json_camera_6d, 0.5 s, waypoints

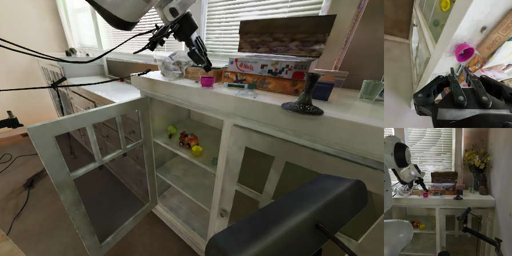R 54 -214 546, 56 63 54, 17 -73 67, 27. Camera 136, 3 -89 -46
{"arm": {"position": [0.054, -0.214, 0.546], "rotation": [-0.813, 0.282, 0.510, 0.167, -0.727, 0.666], "gripper": 0.027}}

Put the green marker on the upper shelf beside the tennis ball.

{"arm": {"position": [0.132, -0.229, 0.554], "rotation": [-0.696, 0.251, 0.673, 0.309, -0.741, 0.596], "gripper": 0.027}}
